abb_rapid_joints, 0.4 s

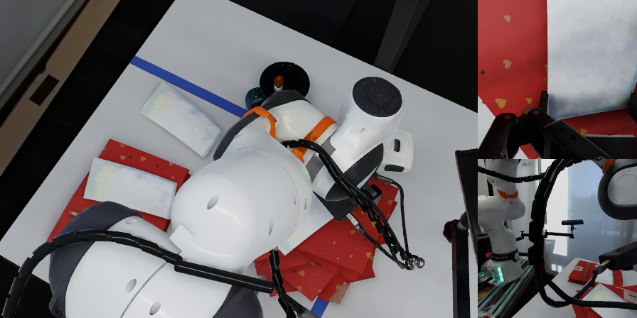R joints -25 20 -8 -117 4 138 12, 505 -316 139, 0 1 -100, 74 68 0, 81. Camera 50 -183 1251, 40 5 -91, 12 -99 0
MoveAbsJ [-24.6,20.2,-7.7,-117.3,4.0,137.9,11.9], vmax, fine, tool0;
g_MoveTo 81.0;

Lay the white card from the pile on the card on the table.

MoveAbsJ [-22.6,14.9,-8.4,-115.5,2.6,130.9,21.0], vmax, fine, tool0;
g_MoveTo 40.3;
